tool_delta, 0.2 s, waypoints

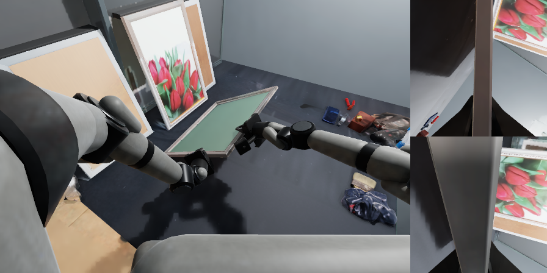R 130 528 544, -55 57 60, -49 -81 32, 13. L -10 587 487, 8 33 94, -49 -81 32, 14. Base. Camera 734, 0 72 69, 100 0 0

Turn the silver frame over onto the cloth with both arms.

R499491500497500500487 L499493500498500503486 B500500500
